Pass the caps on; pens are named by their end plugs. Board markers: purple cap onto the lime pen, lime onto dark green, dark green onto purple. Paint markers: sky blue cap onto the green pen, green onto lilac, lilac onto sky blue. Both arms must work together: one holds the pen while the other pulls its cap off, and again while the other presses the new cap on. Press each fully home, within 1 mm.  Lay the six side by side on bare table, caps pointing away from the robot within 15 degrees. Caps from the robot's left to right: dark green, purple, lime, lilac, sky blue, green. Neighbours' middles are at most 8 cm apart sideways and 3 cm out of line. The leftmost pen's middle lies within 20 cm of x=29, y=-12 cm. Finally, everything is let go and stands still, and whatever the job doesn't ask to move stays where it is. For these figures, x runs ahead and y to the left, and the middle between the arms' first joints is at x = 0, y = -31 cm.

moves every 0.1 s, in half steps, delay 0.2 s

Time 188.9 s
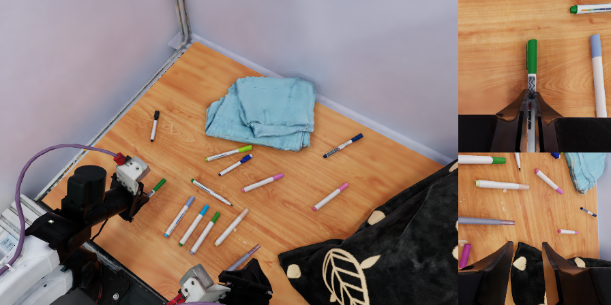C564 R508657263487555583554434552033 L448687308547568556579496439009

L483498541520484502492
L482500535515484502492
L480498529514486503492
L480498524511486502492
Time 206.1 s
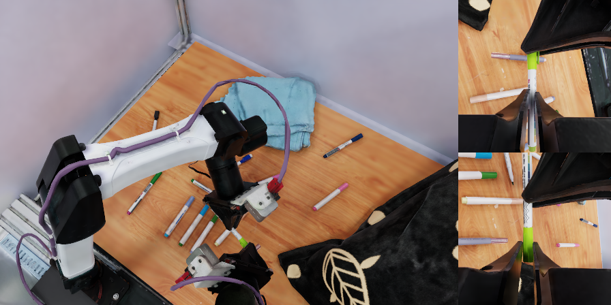C564 R508660273482551584556435551011 L502658278529564429428465440009

R574542437476518499491 L460520563516496511492
R570570439457528515491 L457526570520494513492
R568594438442536532491 L456528573522494517492
R536588451440534555491 L472514539509496511492
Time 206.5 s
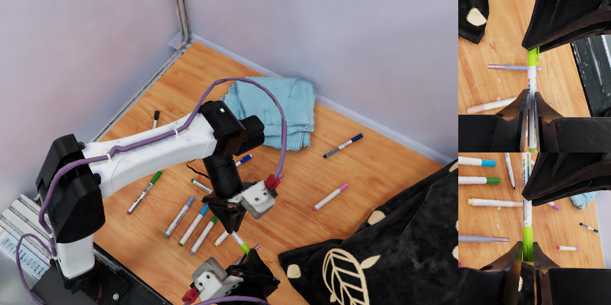C564 R511658268477549584558438552011 L501657279531561427427466441010

R503578460442530570491 L485506510504502507492
R486572464448526571491 L493502500
R479562466452522566491
R476562473465516553491
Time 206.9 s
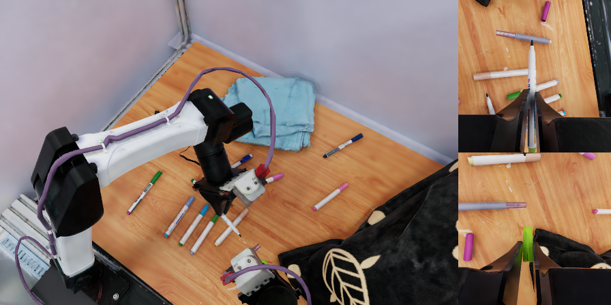C564 R520671262480566572578466552011 L497660287529568433431467436009

R477568479474512540491
R480570484484506527491 L504498500
R482558495495502518491 L504498500
R485532510503500512491 L504500500
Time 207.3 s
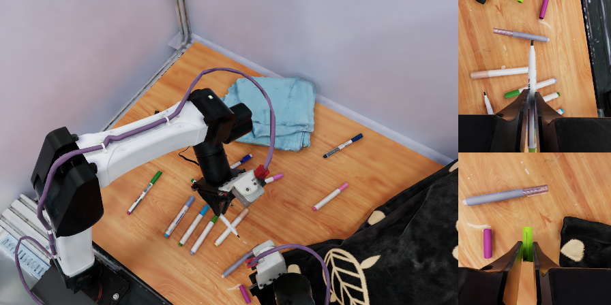C564 R520683258471573561588495547011 L496660286528569433431466436009

R487512517508500509491
R490502521510500508491
R493504511506500506491
R494502506
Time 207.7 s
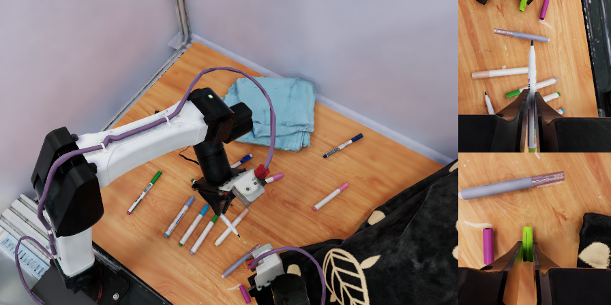C564 R518690257468574559588500547011 L496660287528569433431467436009

R497502502
hold
hold
hold
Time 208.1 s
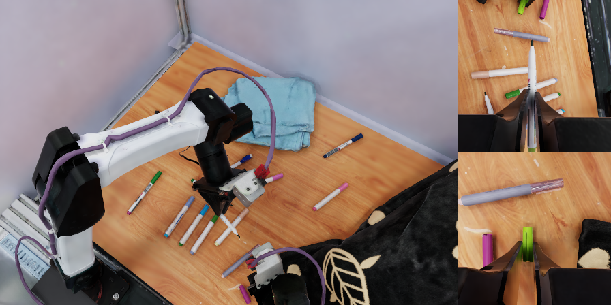C564 R518690258467572561588500547011 L496660287528569433431466436009

R499502498498502501515
R499502498498502501515
R499502498498500501514
hold
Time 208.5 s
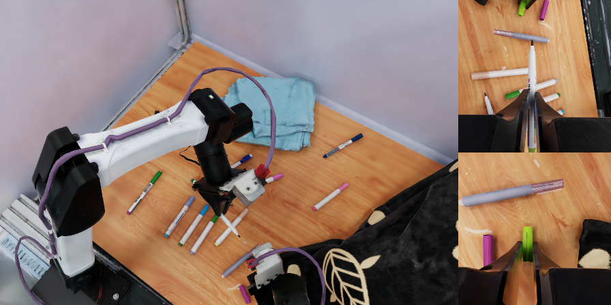C564 R517690258467572561588501547017 L496660286529568433431466436009

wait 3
R501492502503500501500
R500486504506500501500
R500474507508500502500
R498464511514500503500
R498444511514500503500
R498428511514500503500
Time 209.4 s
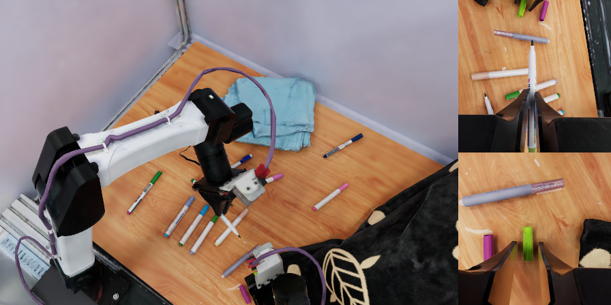C564 R517690258466571561588502547024 L496660286529568432431466436009

R483436496508500502506
R469452482502500499506
R455474467496502498505
R446492456495502496500
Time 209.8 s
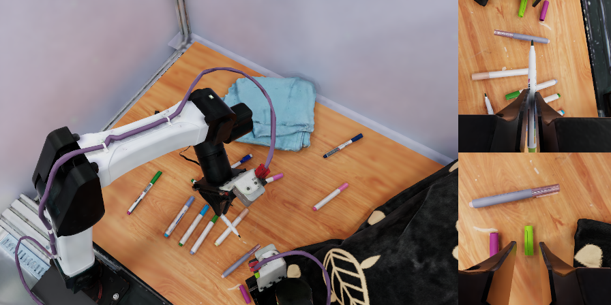C564 R517685257465569564588501547028 L497660286529568433431466436009

R460494466496504498500
R476494477500508496500
R495494489501510497500
R501492494502508496500
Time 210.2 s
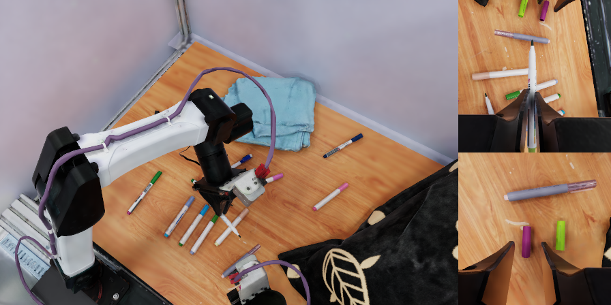C564 R508685251463572559587503550030 L497660286529568433431466436009

R506490498503506498500
R504488500505504497500
R503488501505502497500
R503488501505502497500
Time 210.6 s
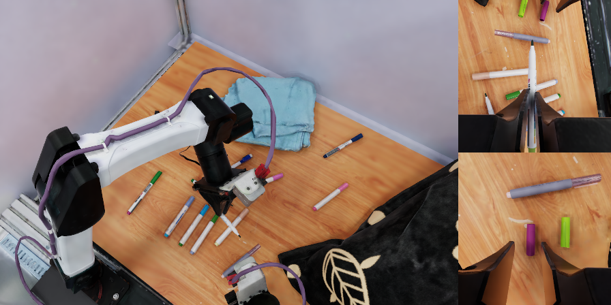C564 R508685250465573559588503547030 L497660286529568433431466436009

R501488502
R500492500
hold
hold
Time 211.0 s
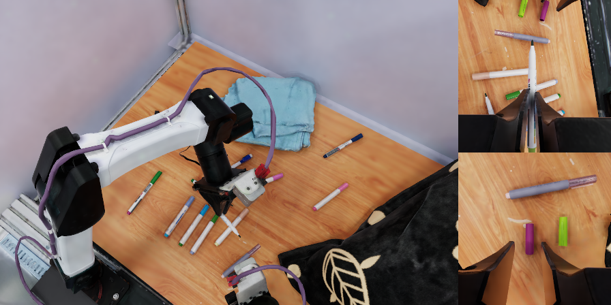C564 R508684250466572561588501547030 L497660286529568433431466436009

hold
hold
hold
R500514500500502500500
